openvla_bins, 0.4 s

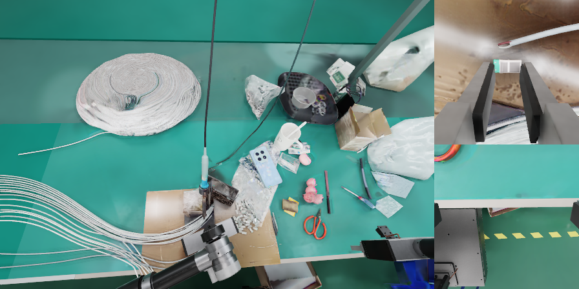R 462 314 607, -7 44 89, 100 -2 8, 82. L -29 319 679, -7 45 89, -92 31 -23, 15. Camera 773, 6 -45 -89

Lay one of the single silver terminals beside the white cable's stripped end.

128 128 128 128 128 128 255 127 130 131 129 128 129 39
